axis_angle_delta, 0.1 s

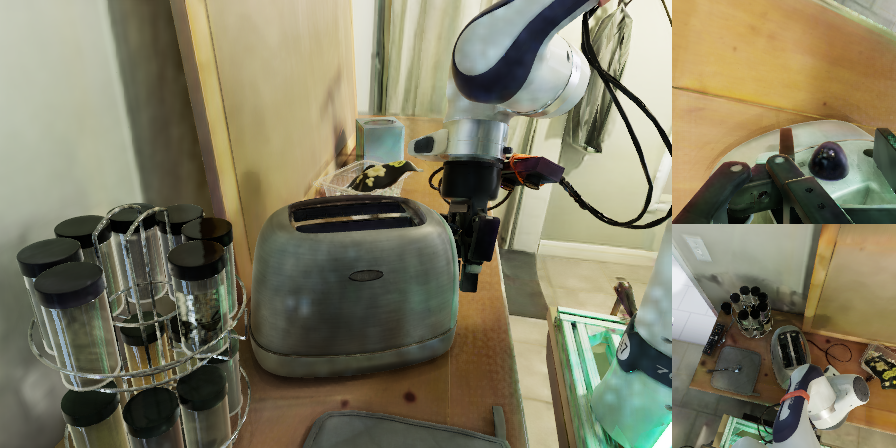R 269 -31 65, -3 43 -90, -43 81 40, 53. Camera 269 532 422, 27 -85 -44, -95 -30 -1

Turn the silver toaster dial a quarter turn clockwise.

position: 0.1 0.1 -0.2; rotation: -0.93 -0.12 -0.34 2.9; gripper: 4.6
